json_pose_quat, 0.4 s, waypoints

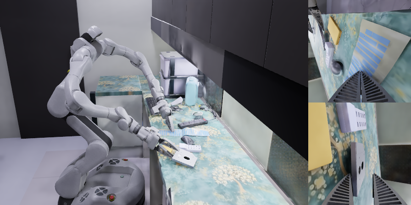R 577 -393 51, 88 -22 -42, 41 -11 91, 49. L 544 -23 15, 40 -68 -62, -32 53 -79, 0. Camera 618 -1758 854, -11 93 -34, 99 12 0
{"right": {"position": [0.577, -0.393, 0.051], "rotation": [0.423, 0.667, 0.516, 0.332], "gripper": 0.049}, "left": {"position": [0.544, -0.023, 0.015], "rotation": [0.116, -0.239, 0.866, -0.423], "gripper": 0.000}}

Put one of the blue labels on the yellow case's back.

{"right": {"position": [0.546, -0.384, 0.050], "rotation": [0.423, 0.667, 0.516, 0.330], "gripper": 0.050}, "left": {"rotation": [0.116, -0.239, 0.867, -0.422]}}
